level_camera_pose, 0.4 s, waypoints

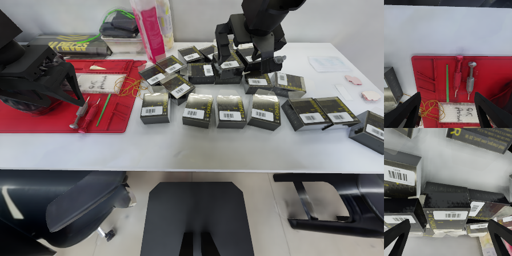R 124 197 327, -8 94 33, -98 0 -22, 99. L -268 189 170, -1 100 1, -100 -1 -1, 69. Base. Camera 299, 0 87 49, 100 0 0
R531549332492594533402500478099 L433547292499600501400499499069 B500500500

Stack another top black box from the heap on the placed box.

R532550334493594534402501478100 L433547293499600501400499499070
